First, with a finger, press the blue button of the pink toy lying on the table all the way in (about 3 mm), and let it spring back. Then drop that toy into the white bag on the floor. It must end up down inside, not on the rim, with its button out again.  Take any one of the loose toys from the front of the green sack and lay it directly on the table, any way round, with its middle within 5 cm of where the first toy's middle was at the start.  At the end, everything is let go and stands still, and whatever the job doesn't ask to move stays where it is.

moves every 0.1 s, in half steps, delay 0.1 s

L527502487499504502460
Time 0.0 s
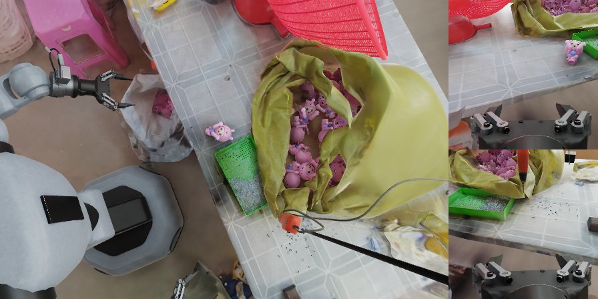C580 R491744191563558552563500423090e356700135 L425744342579560513515501401090e290695284

L551504475500510504460
L567498467501512503460
L567500469499512502460e522516589
L567500467499512502460e524508600
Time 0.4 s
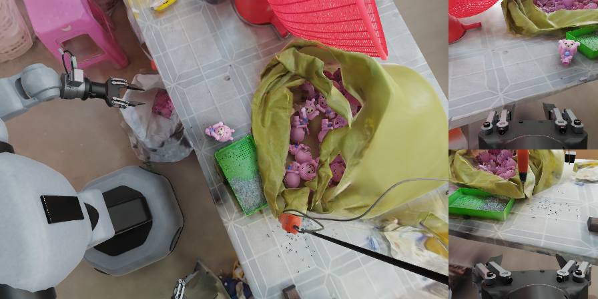C580 R491744191563558552563500423090e356700135 L435745338578562508510501400042e294699294

L561506466500512504466
L564504465500512504482
L565504468500512504500e546476633
L561506466500514504500
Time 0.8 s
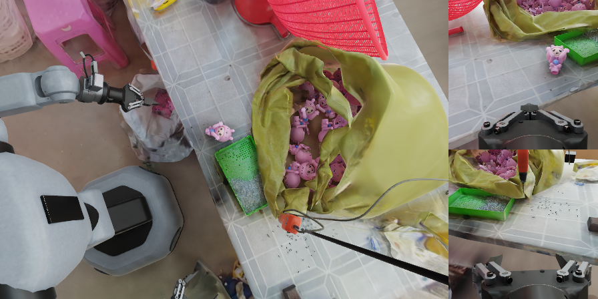C580 R491744191563558552563500423090e356700135 L448745332577564503502501400000e301700314

L560508468500514504500
L561506471500512504500e577470615
L561506471502512505500e583468609
L561506471502512505500
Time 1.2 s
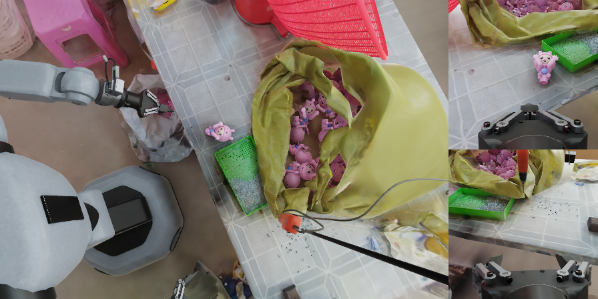C580 R491744191563558552563500423090e356700135 L460747325575566496494501400000e315695339

L563506472500512504500
L557504476500510504500e586480565
L548504483501508503500e574478551
L540502486501508503500
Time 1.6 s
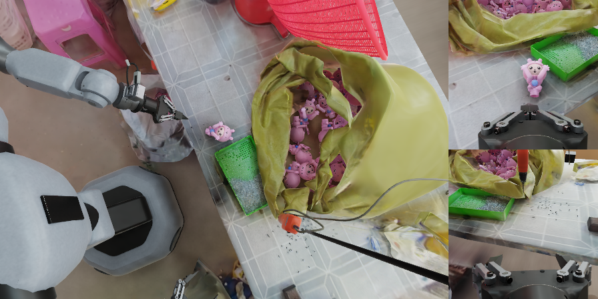C580 R491744191563558552563500423090e356700135 L472748319572569490486500401000e331692353

L523502492
L520500493500504500500
L519504490e532490517
L520502493499502502500e533486520
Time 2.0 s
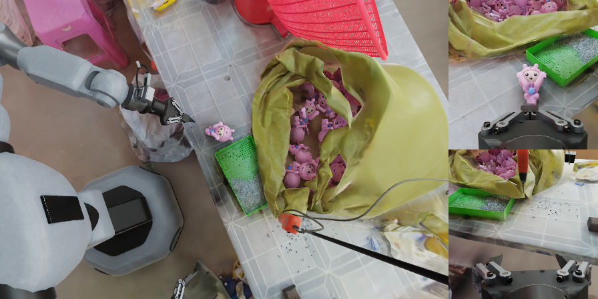C580 R491744191563558552563500423090e356700135 L477748317571569487482500402000e339692356

L515502495
L514502497502502501500
L513502494e521488513
L512500496499502502500e522480515
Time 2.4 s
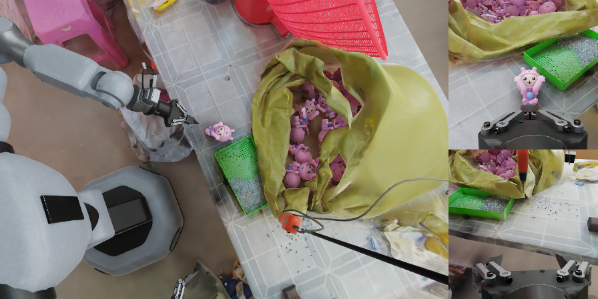C580 R491744191563558552563500423090e356700135 L480748315570570487481500402000e344691359

L509500499
L510502497502502501500
L506502496e512490507
Le507486509
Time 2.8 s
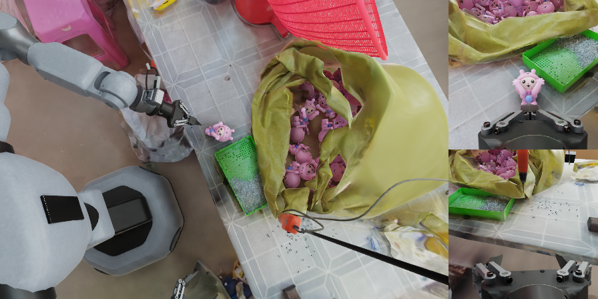C580 R491744191563558552563500423090e356700135 L482748314569571486480500402000e347689360

L500500504
hold
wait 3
L519516497
L533526494
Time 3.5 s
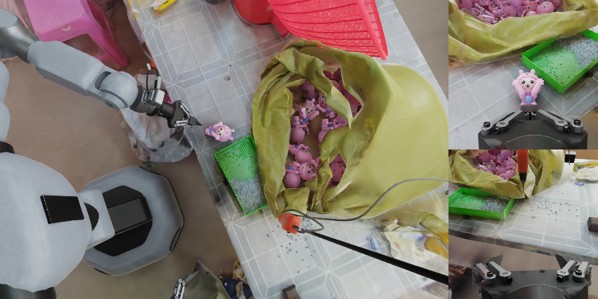C580 R491744191563558552563500423090e356700135 L483749315569571486480501402000e348688361

L528524490
L522520494e531494508
L522520494e532486513
L518520499
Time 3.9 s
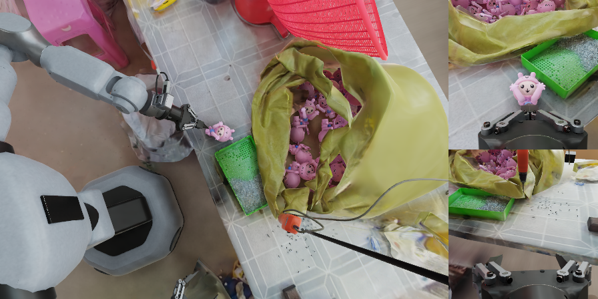C580 R491744191563558552563500423090e356700135 L489753313569570486480500402000e354692360

L515514495
L513510494
L508510497e517480511
L503510497e517470516
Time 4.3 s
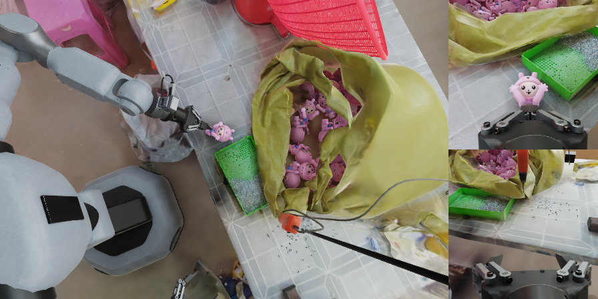C580 R491744191563558552563500423090e356700135 L491756312569571486480500402000e358692361

L499510504
L499510502
L499510502
L500512500e510484508
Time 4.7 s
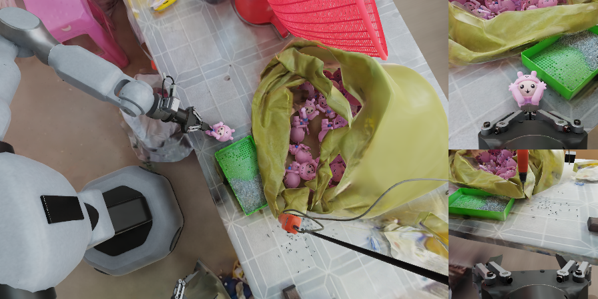C580 R491744191563558552563500423090e356700135 L492758313570570486480501402000e360689363

L499510497e510484508
L497506503
L495506502
L496506500
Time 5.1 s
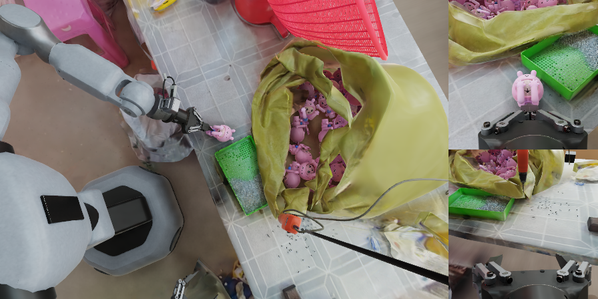C580 R491744191563558552563500423090e356700135 L492758312570570486480501402000e361687364

L496506500
L496506500
L496506499
L496504499
L496504499
L496504499
L496504499
L498504499
L498504499
L498504499
L498504499
L496504499
L496496499
L498490499
L493474501
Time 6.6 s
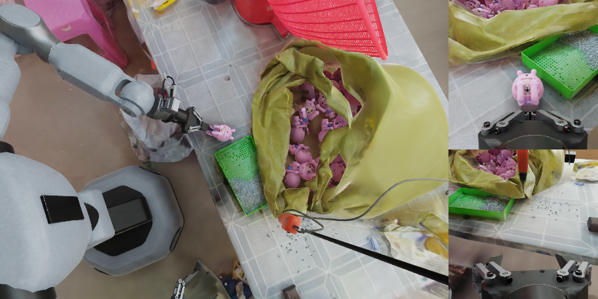C580 R491744191563558552563500423090e356700135 L492759312569571486480500402000e360687364

L490456503e490462513
L497458503498500484540e476460512
L499474502499502471540
L487496499498502473540
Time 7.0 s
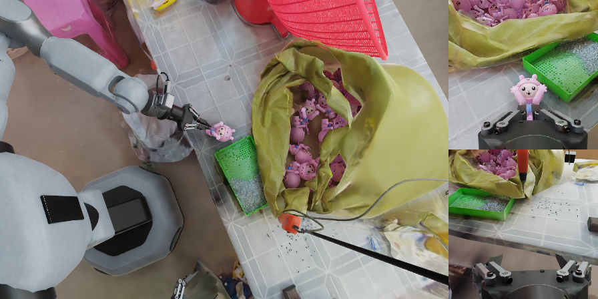C580 R491744191563558552563500423090e356700135 L490753313574566486480501402019e357681365

L489496496496500473540
L493494495498500484536
L495498496499500497523
L506488500500500496509
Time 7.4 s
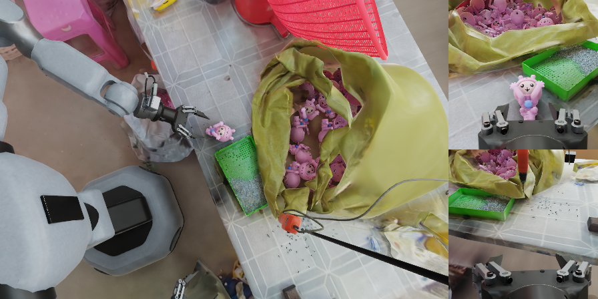C580 R491744191563558552563500423090e356700135 L487754313582556484480502402071e352679365

L506488500
L506490500
L507490499
L505490498
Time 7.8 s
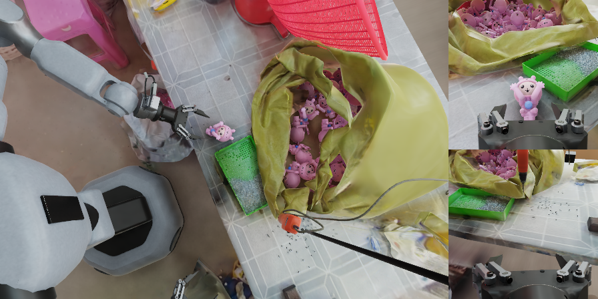C580 R491744191563558552563500423090e356700135 L487754313582555485480502402076e351679365

L503494499
L503496499
hold
hold
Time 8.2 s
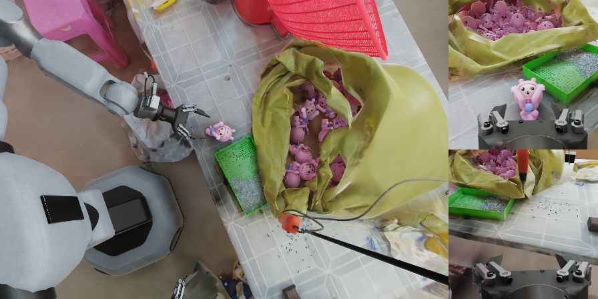C580 R491744191563558552563500423090e356700135 L488753313583554484480502402076e352680365

hold
L524514495495500502500
L543526489493500501500
L536518497
L528518500
L531520497
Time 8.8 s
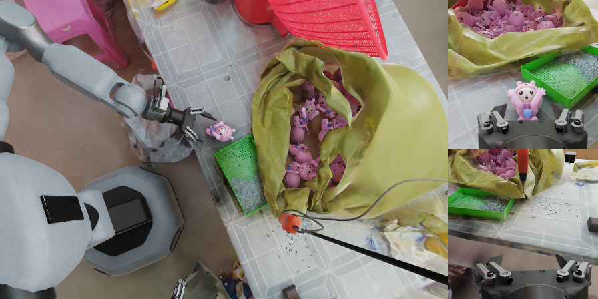C580 R491744191563558552563500423090e356700135 L494756312582554483480499402076e356685364

L530520495
L517512500
L513510501
L513510499
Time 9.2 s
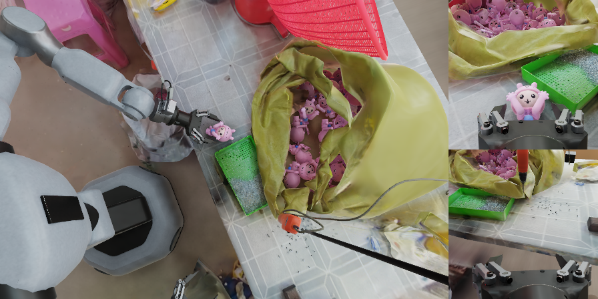C580 R491744191563558552563500423090e356700135 L499759311582554483480499402076e361689363

L514510497
L513510499
L512508498
L509508499
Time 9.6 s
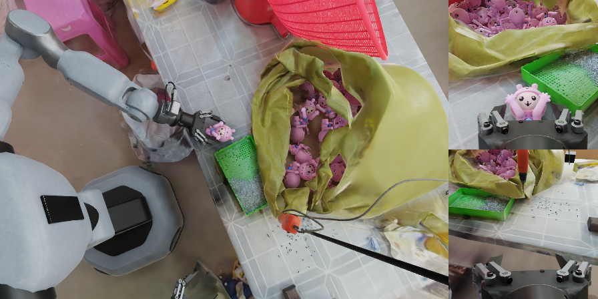C580 R491744191563558552563500423090e356700135 L501761310582554483480499402076e363691362

L511508500
L511508500
L506504500
L502502501499500502460
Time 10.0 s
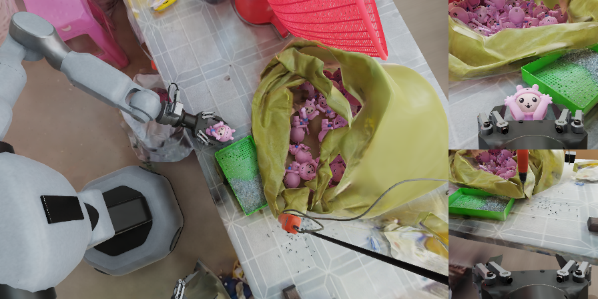C580 R491744191563558552563500423090e356700135 L503762310582554483480499402076e364692361

L500502500499500502460
L502500501500500500460
L502500501500500500460
L502500501500500500460
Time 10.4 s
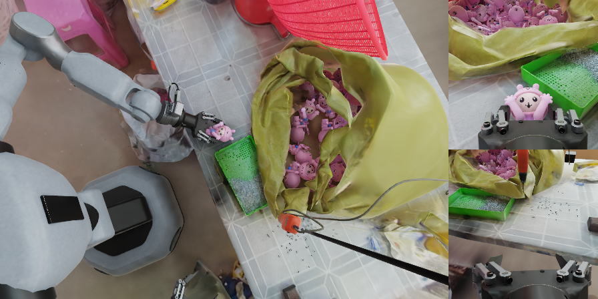C580 R491744191563558552563500423090e356700135 L503762310582554482480499402059e365692361

L502500501500500500460
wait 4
R506496513 L496470500
R510492523 L493440501
R510488528500500500500e522498479 L496432505
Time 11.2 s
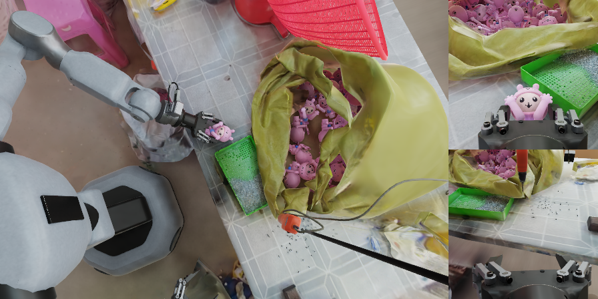C580 R492743192563558551563501422090e357701135 L502759310582555482480498402059e364691362

R511490530e525494471 L487434506
R509492536499500502500 L472436510
R508490529 L478444511
R511486532501500498500e529500477 L466464514501492503490e464478503
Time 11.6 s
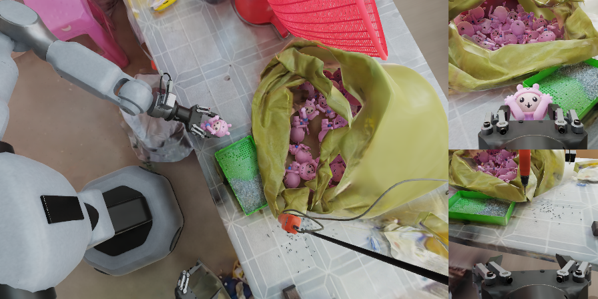C580 R494742198563559550562500422090e362702131 L499747311582555482480498402059e359684365

R515488538500502500500e541500469 L448476522500486506490e454474503
R512488546 L435488521500488506490
R514484545500500500500 L434498525502488505490
R516482545e579468433 L432504524500488506490
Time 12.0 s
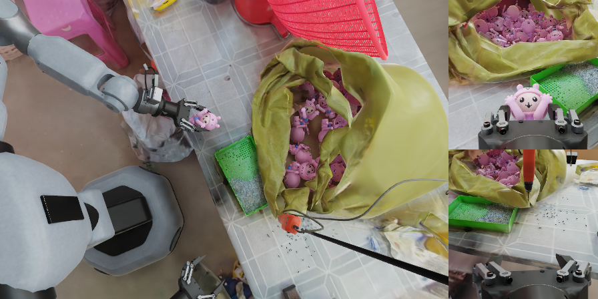C580 R498739204564559549561500420090e370703126 L489743317581558490489498401059e350678365

R512486546497500501500e587464434 L433504522500488506490
R509490542 L434504525500488506490
R510488545500500500500 L433506522500488506490
R514486545e587490472 L433506527500488506490
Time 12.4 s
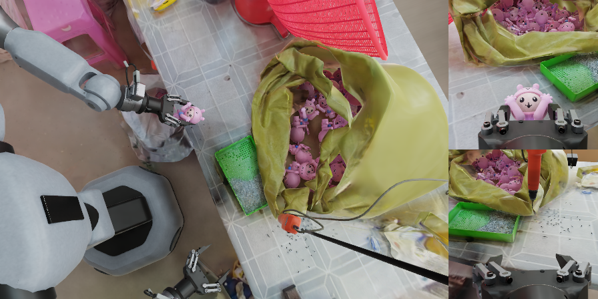C580 R501737212565560547559500419090e387699116 L476743322579561497498497400059e342667365

R514486545500500500500e593488473 L433506522500488506490
R513486542 L432506524501488507490
R512486544499500502500 L431508522499488508490
R514484545e594500497 L431508526500486506490
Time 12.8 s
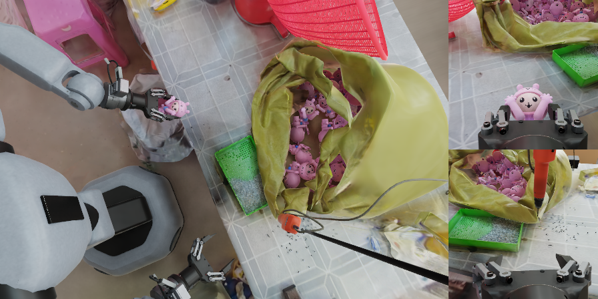C580 R504734220565561546558500418090e403699113 L463744328577564504508497400059e335655364

R515484543498500499500e590498502 L433508527500486506490
R516488541 L432514524499488508490
R517488544500502500500 L433514527501488509490
R518488542e580510521 L433520527501486509490
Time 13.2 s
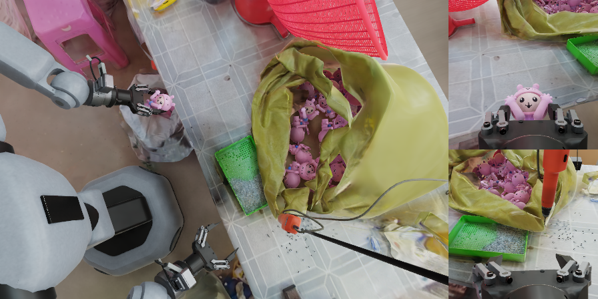C580 R508731229565562544556500417090e420701114 L450746334573567511517498402059e331643362

R515488543e577504523 L437522528499484508490
R518488540497502501500 L437530528499484508490e508464497
R518490540 L440532530501484509490e513472501
R519486544e565512537 L443540529500484511490
